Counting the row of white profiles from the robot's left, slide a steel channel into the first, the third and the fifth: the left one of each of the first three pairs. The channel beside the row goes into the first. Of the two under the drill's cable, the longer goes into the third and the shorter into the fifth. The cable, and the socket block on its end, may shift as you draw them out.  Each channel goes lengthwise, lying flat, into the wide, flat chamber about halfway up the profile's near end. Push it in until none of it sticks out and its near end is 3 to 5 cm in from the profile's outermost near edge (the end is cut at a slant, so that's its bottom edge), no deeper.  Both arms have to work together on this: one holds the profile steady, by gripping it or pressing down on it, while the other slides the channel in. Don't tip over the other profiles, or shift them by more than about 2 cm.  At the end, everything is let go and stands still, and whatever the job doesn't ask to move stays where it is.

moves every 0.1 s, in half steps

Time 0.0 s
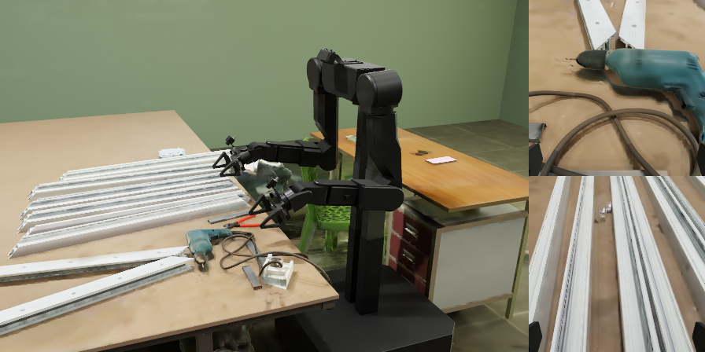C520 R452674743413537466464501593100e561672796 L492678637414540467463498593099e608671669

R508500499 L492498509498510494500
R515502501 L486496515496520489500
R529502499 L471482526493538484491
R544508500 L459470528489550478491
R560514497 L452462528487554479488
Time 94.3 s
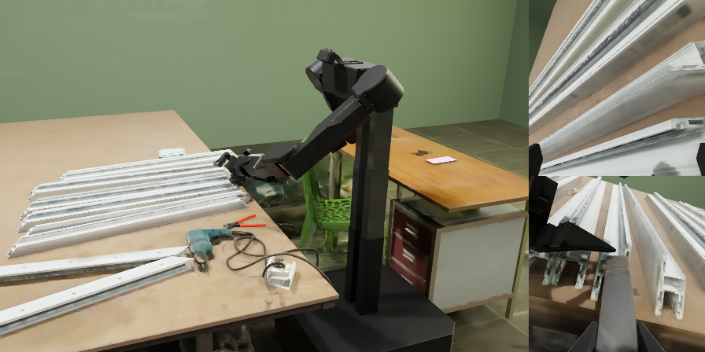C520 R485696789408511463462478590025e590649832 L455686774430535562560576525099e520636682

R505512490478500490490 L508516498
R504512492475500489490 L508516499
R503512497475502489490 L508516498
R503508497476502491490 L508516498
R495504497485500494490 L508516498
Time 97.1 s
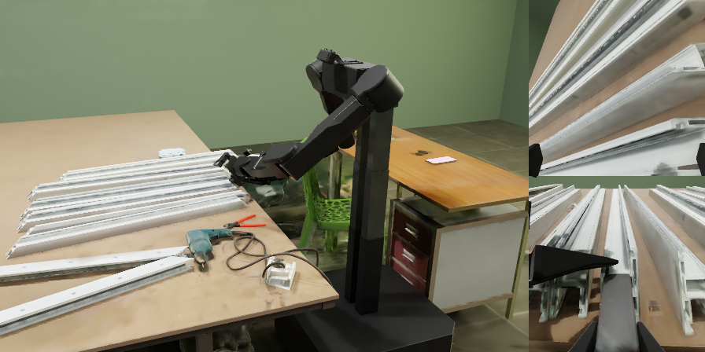C520 R475698784408509461461501592025e582655829 L454686774429534562559576525099e521636683

R443500472 L510528492494500496500
R452502476499502503490 L510528492494500496500
R476502485 L510528492494500496500
R491500492 L510528492
L510528491
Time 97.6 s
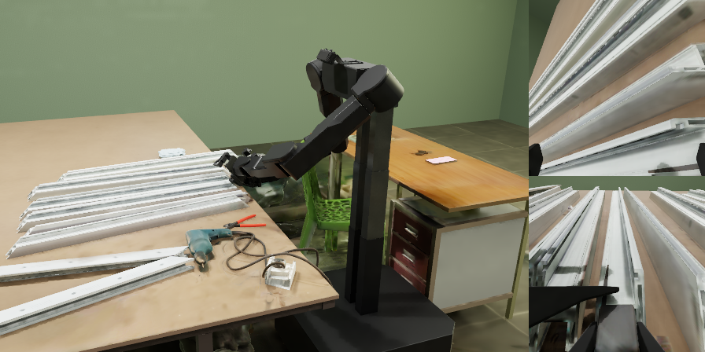C520 R467699781408508462461500592025e574658826 L454686775429534562559576525099e521636683

L510528491
L510528491
R503500497 L510528491
L510528491
L510528491
L510528491
L510528491
L510528492
L510528491
L510528491
R502498499498498501514 L510528491
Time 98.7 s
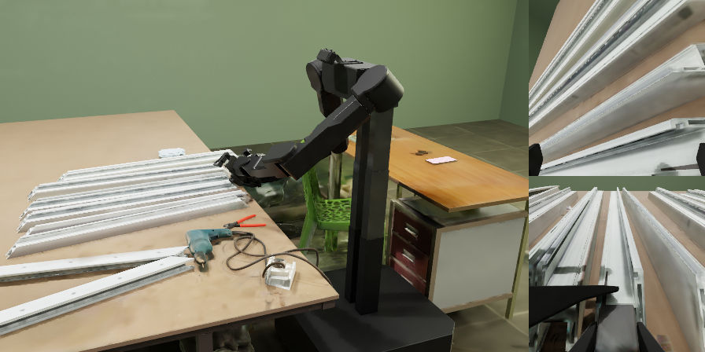C520 R467699781408508462462500593025e575659825 L454686775429534562559576525099e521636683

R501498502498498501514 L510528491
R523494512479504486516 L510528491
R542490526459510471505 L510528491
R540488527443516462500 L510528491
R529500524431518451500 L510528491
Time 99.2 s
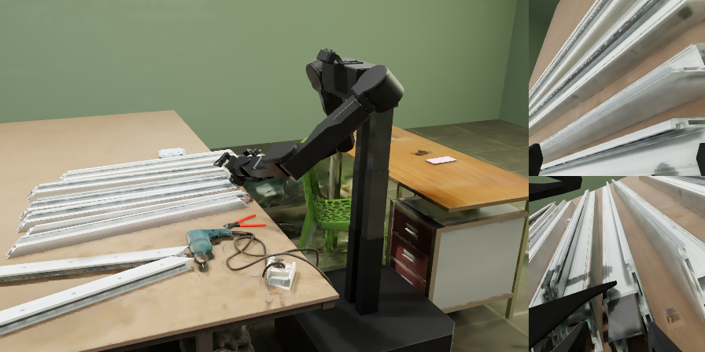C520 R472696782408515464474543586040e582657824 L454686775429534562559576525099e521636683

R506488513426520453500 L510528491
R502482512428520452500 L510528491
R504484513428520452500 L510528491
R506482511426520453500 L510528491
R502482514426520453500 L510528491
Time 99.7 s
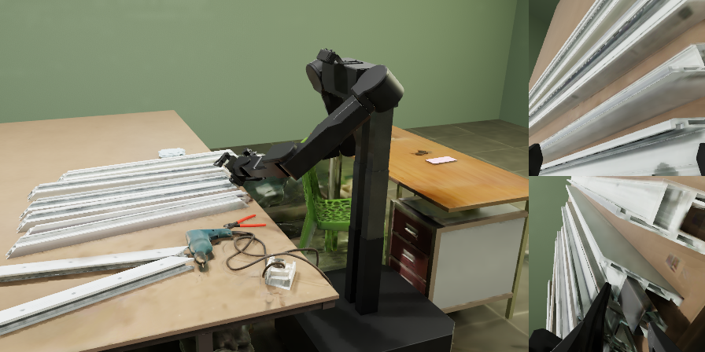C520 R473694782413532462520592533040e588660816 L454686775429534562559576525099e521636683

R498476513426520453500 L510528491
R496484512461512477500e502514468 L510528491
R486484509494504502500e497510478 L510528491
R490508503 L510528491
R489518506 L510528491
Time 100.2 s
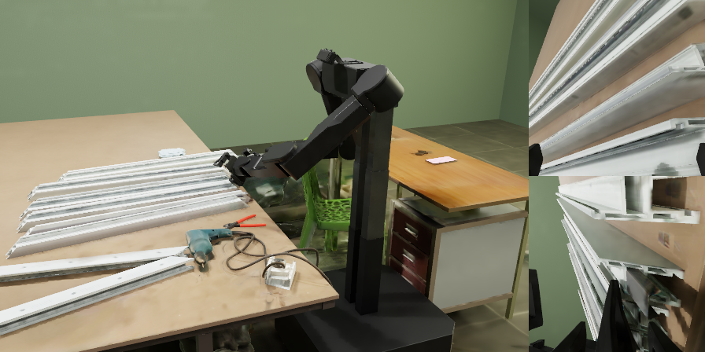C520 R474691782416535459535593507040e590662811 L454686775429534562559576525099e521636683

R486516502 L510528491
R485518501 L510528491
R490514503 L510528491
R495514504 L510528491
R497512503 L510528491
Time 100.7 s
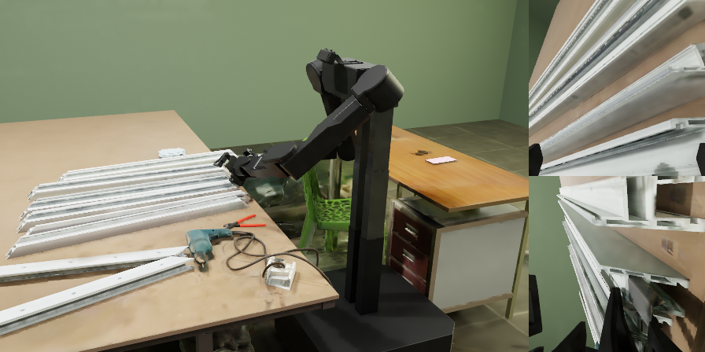C520 R472692782416534459535593507040e588663810 L454686775429534562559576525099e521636683

R497514505 L510528491
R497512503 L510528491
R497512503 L510528491
R496508501 L510528491
R498506501 L510528491
L510528491
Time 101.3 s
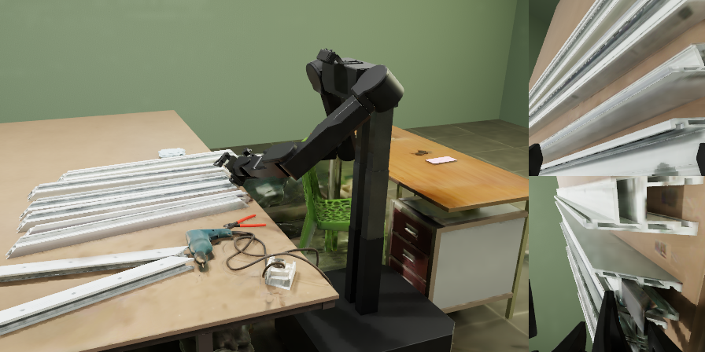C520 R471693782416535459536593506040e587663810 L454686775429534562559576525099e521636683

L510528491
L510528491
L510528491
L510528491
L510528491
L510528491
R500502500 L510528491
R498504501 L510528491
R492504496 L510528491
R485502494 L510528491
R473498488 L510528491
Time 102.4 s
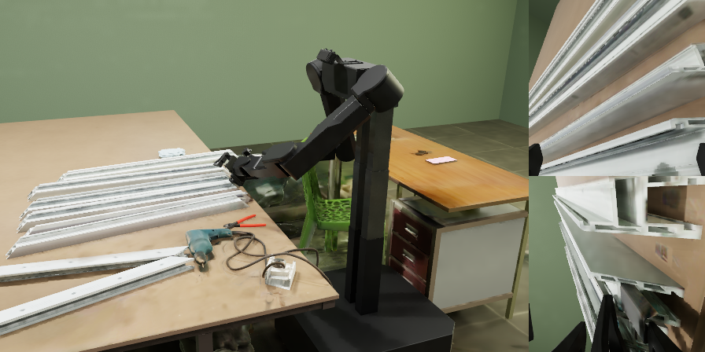C520 R469694782416536459536593507040e585664810 L454686775429534562559576525099e521636683

R467500488 L510528491
R463500485 L510528491
R463500485 L510528491
R468502487 L510528491
R473502488 L510528491
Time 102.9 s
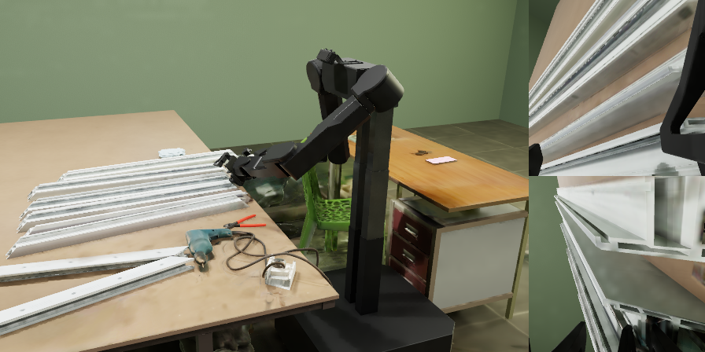C520 R461694778416535459536593507040e577666808 L454686775429534562559576525099e521636683

R483502493 L510528491
R487502494 L510528491
R492502496 L510528491
R497502497 L510528491
L510528491
